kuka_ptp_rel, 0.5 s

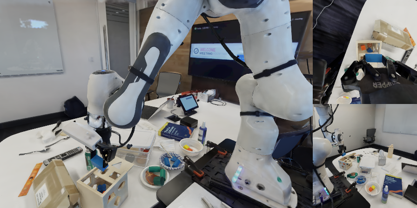R joints 52 21 -5 -132 1 160 116, 392 404 226, 10 8 -99, 94 32 12, 60. Camera -93 579 633, 68 -65 -33, -68 -73 4

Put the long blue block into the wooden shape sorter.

PTP_REL {A1 0.64, A2 0.24, A3 -0.35, A4 0.43, A5 -0.44, A6 -0.20, A7 0.92}
GRIP(19.8)
